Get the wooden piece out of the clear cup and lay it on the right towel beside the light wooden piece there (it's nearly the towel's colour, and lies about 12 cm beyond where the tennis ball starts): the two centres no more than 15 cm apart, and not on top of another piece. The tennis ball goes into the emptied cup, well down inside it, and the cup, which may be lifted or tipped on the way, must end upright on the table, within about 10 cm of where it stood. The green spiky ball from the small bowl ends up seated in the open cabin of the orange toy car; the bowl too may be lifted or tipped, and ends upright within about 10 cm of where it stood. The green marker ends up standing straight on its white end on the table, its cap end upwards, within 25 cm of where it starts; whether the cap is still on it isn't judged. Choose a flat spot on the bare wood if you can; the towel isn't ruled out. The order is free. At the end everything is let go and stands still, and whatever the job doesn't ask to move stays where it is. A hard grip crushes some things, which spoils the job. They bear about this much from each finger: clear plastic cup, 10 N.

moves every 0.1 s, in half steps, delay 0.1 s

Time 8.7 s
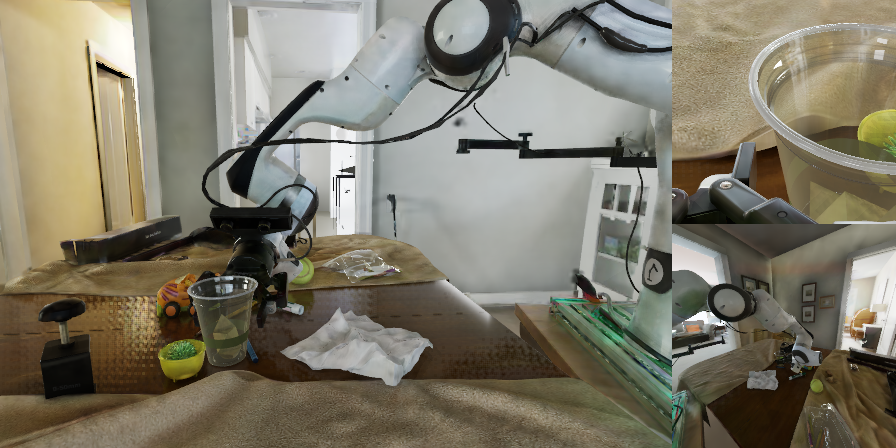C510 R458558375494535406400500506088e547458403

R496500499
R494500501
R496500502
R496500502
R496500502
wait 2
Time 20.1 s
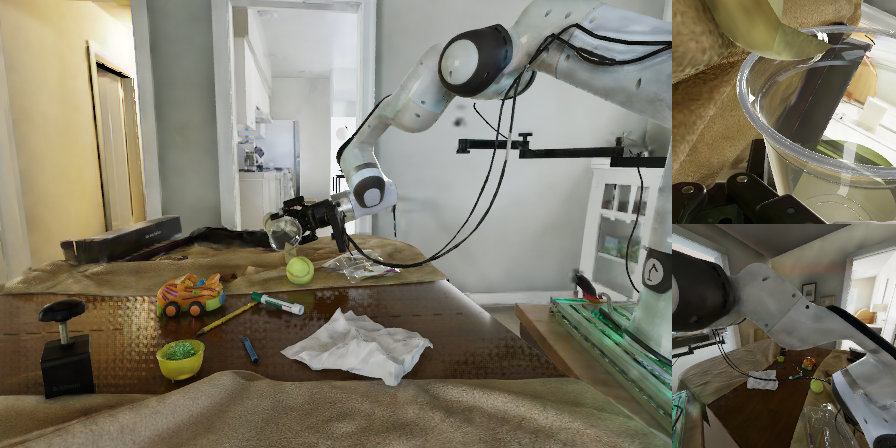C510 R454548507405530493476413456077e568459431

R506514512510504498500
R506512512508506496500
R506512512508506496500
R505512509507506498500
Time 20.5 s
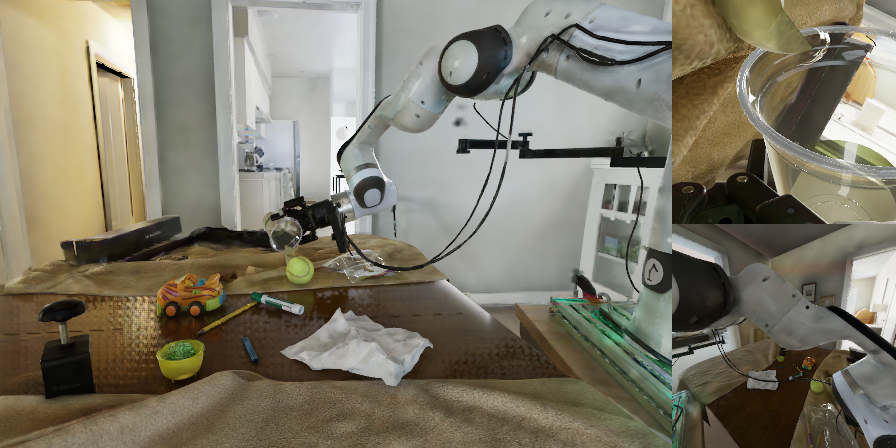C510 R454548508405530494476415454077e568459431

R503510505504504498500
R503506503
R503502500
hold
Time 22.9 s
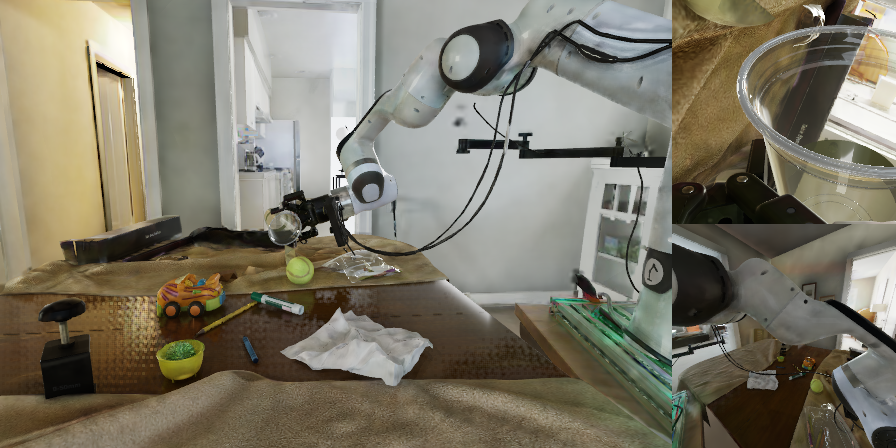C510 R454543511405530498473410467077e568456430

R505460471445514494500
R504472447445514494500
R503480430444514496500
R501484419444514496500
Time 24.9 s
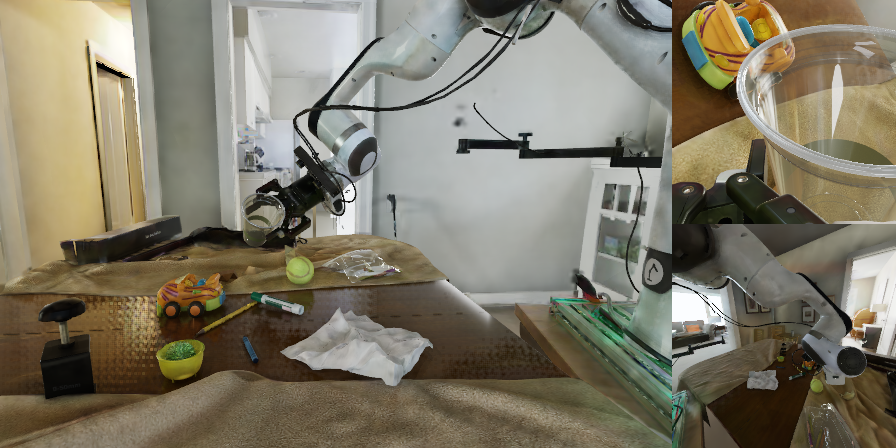C510 R451537456423549459437434540077e569434415

R501506413475474474500
R499504422476476476500
R496506422476474476500
R493508420477472474500
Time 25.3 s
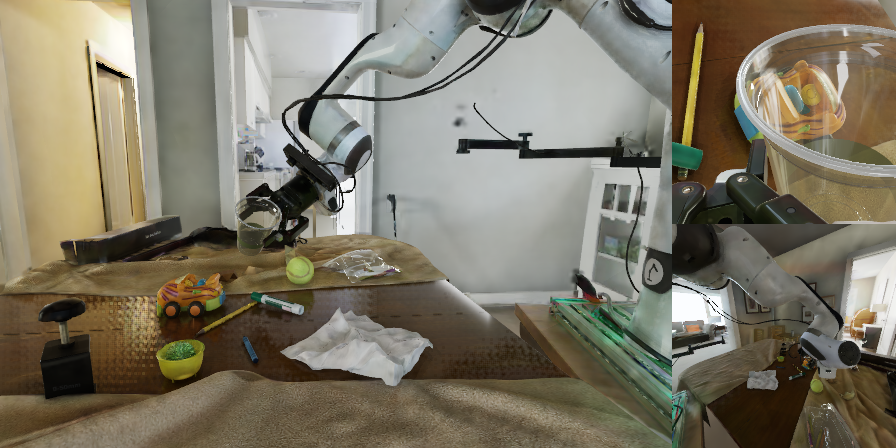C510 R452538443432551447427444539077e567434413

R493512430479474475500
R489518427477474474500
R489522424476474473500
R489524432477476474500
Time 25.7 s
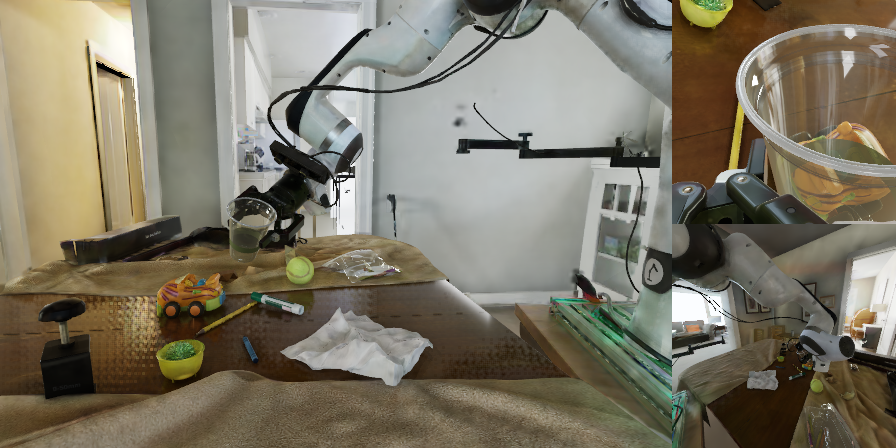C510 R452537430445551435418456535077e565435411

R488524429479474472500
R488522426477472471500
R487520433477474474500
R487520430477474474500
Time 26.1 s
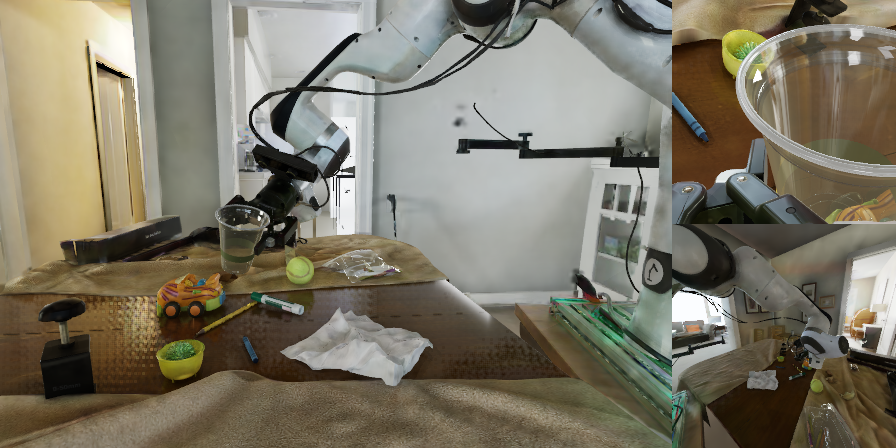C510 R451538417458549424410469529077e561439410

R488522426477472471500
R490522433479474472500
R489526432479474472500
R490528430479472472500
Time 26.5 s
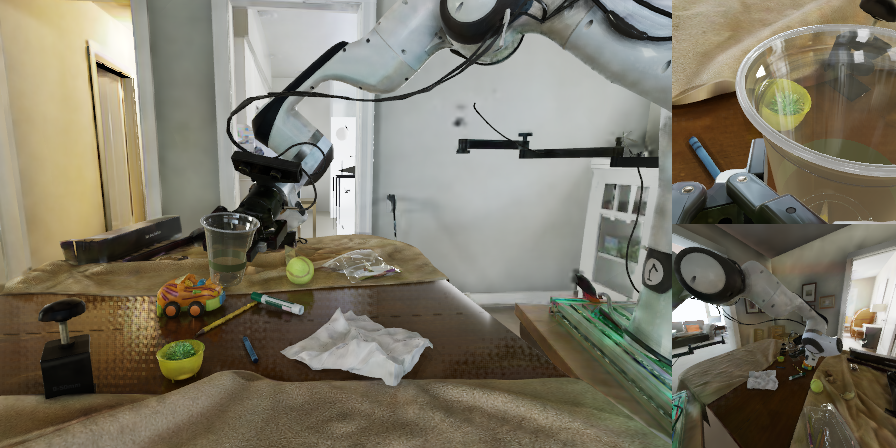C510 R450539402475543414403483520077e556447410

R491528444482476475500
R493540458485478477500
R494550472488482483500
R497550482490486484500
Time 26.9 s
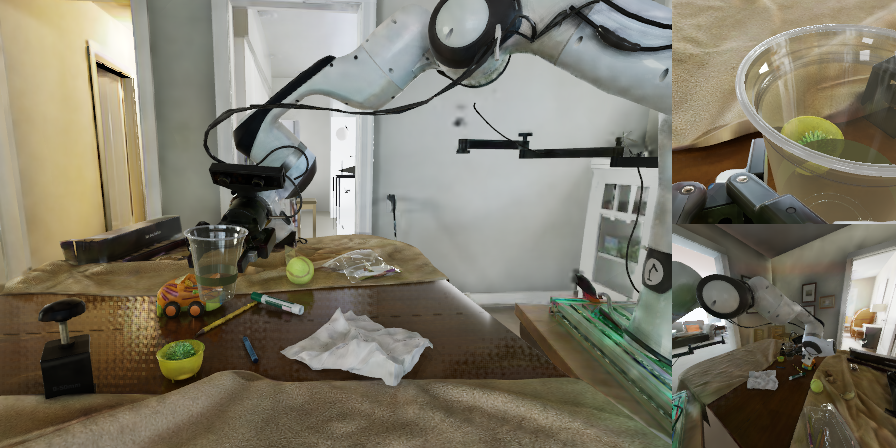C510 R449542391487537408401494511077e551456409

R498550496494488488500
R499546504495492491500
R500540510498492493500
R501534511498494493500
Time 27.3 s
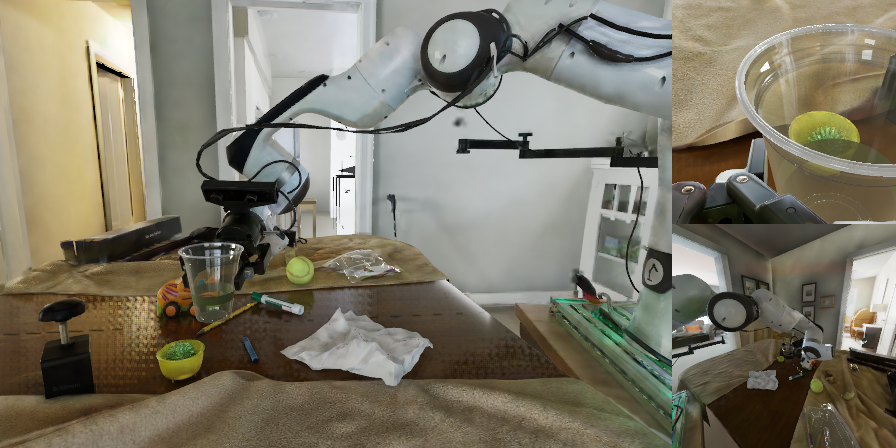C510 R449548388491535407400497508077e549464409

R501530511498494493500
R502526510498494493500
R504526511499494494500
R504526511499494494500
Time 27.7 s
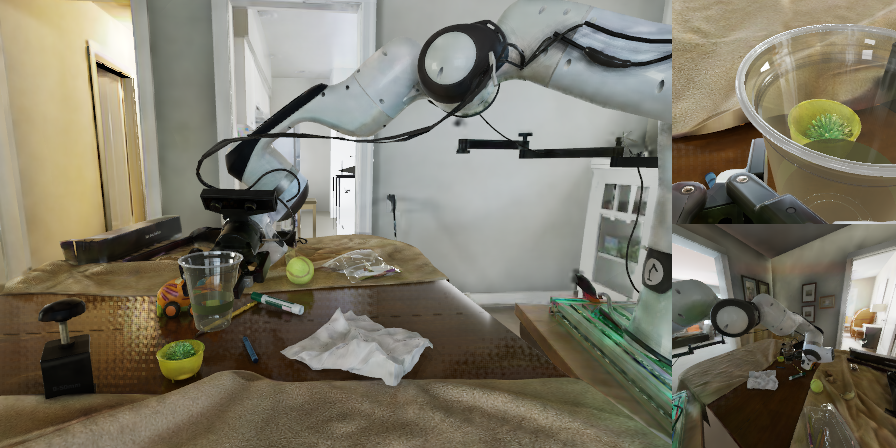C510 R448551388492534406400497508077e548467410

R505526509499494494500
R505520509499494494500
R505516509499494494500
R505512509499494494500
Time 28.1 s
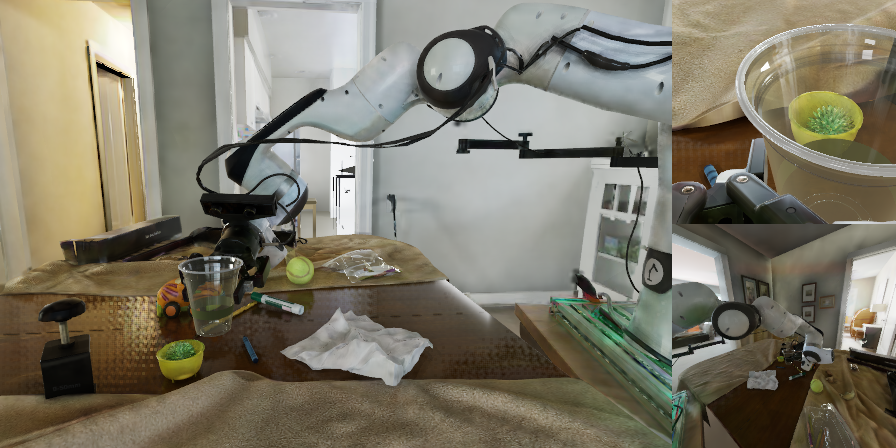C510 R448553388492534406400497508077e548469410

R505510509499494494500
R505510509499494494500
R505512509499496494500
R501508511
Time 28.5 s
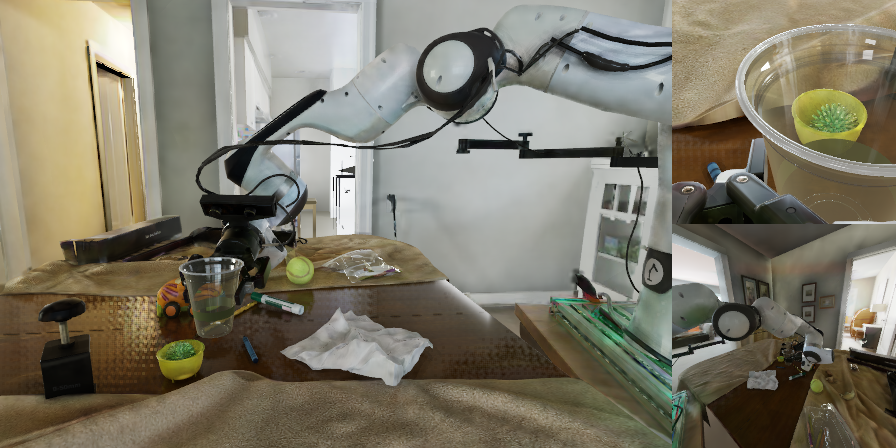C510 R449554388494534406400499506077e548471410

R496500512
R491490514
R490486512
R494486508
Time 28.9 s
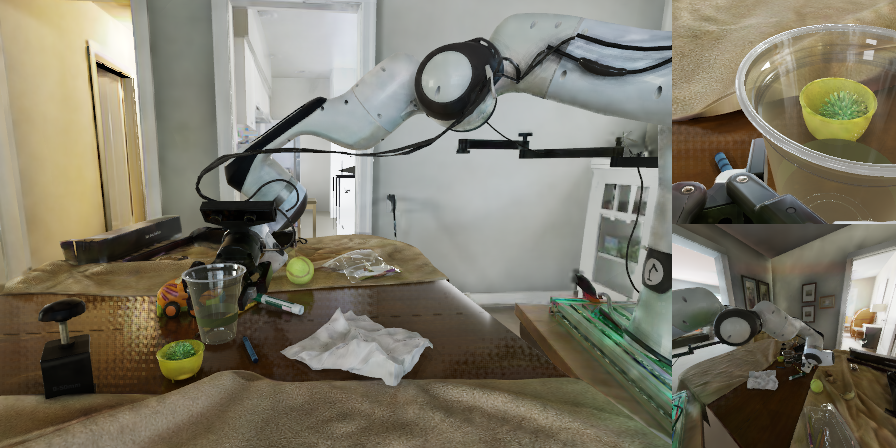C510 R450556388495534406400501505077e547473410

R496492502
hold
R504502495
R503502497
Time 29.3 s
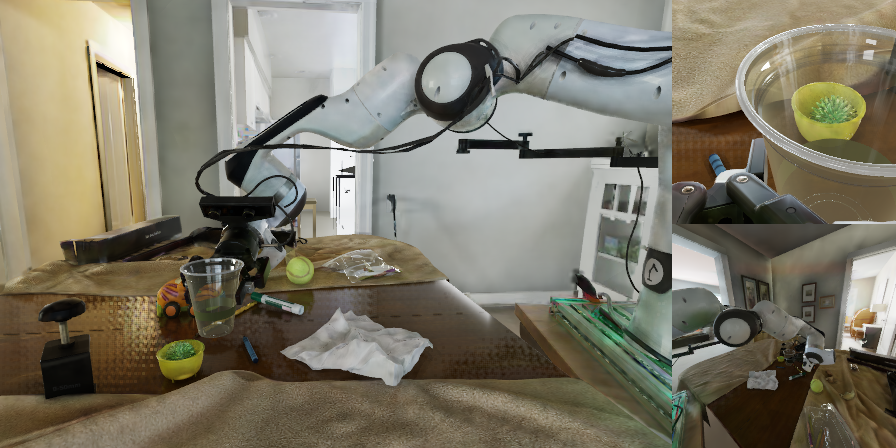C510 R449554390494534406400500506077e548474411

R503502497
R503502497
R503502497
R503502497
R503502497
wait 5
R497500500
R497504500
R496510502
R495516503
R492516504
R492520504
R491522505
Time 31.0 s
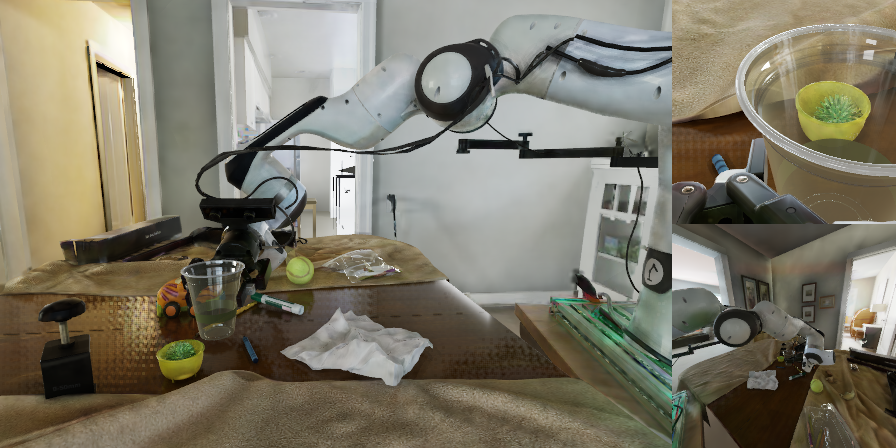C510 R449555389495534406400500505077e548474411

R491520505
R489516507
R488514506502500501511
R488512506502500501511
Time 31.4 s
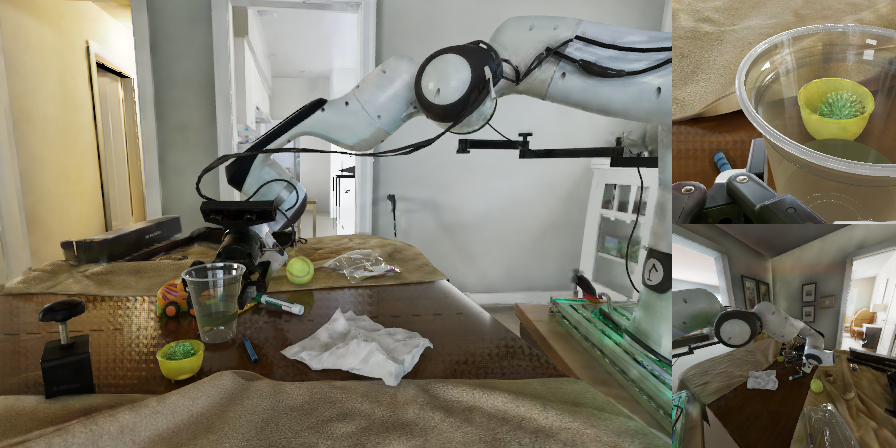C510 R450556389495534406400501505078e548475411

R488512506502500501509
R489512507
R491508505
R495502503
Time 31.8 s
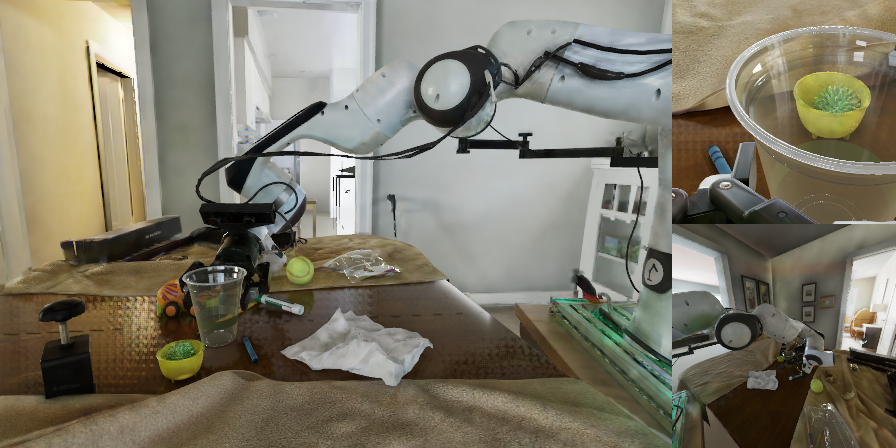C510 R449558390495534406400500506088e547476411

R496498502
R500496500
R503494500
R506496499
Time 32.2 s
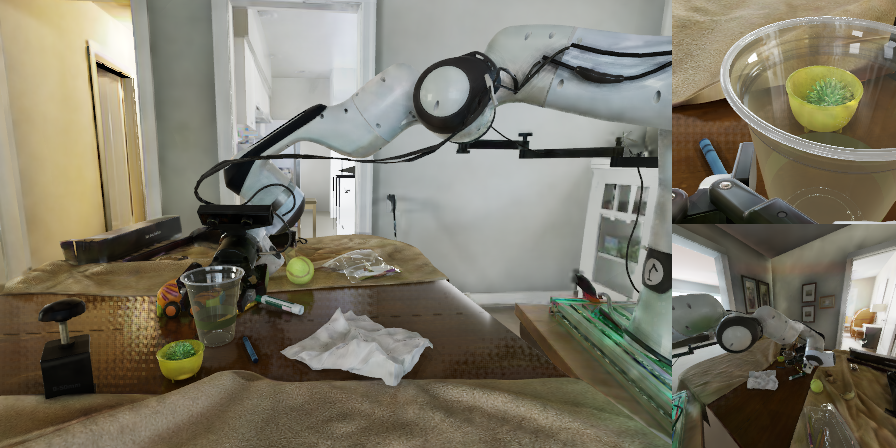C510 R447558390494535406400500506088e547478411

R506496499
R506496499
R506496499
R503498500
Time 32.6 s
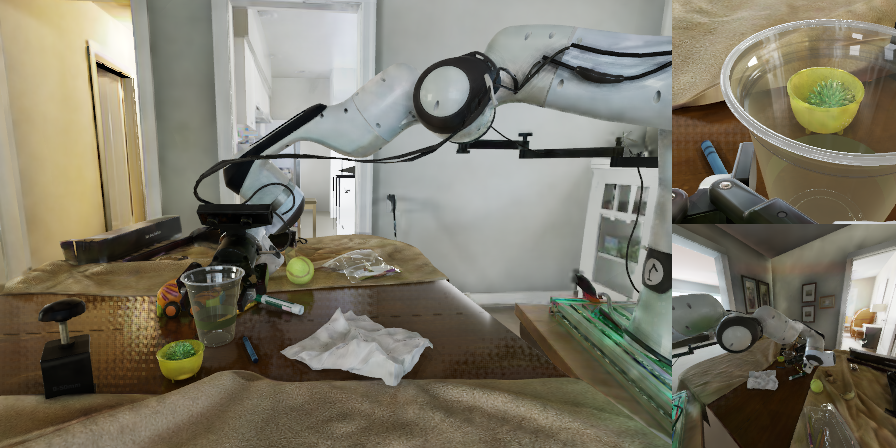C510 R448558390495534406400500506088e547478411

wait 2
R505498504
R505498507
R509496518
R512494530
R514484553
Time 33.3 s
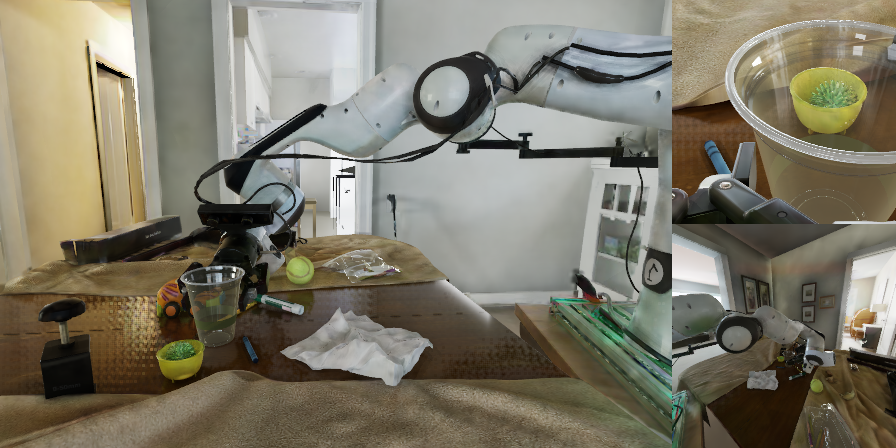C510 R448558390495534406400500505088e547478411

R515474571
R516454588509498502500
R516440595513496503500
R520420593525494505500
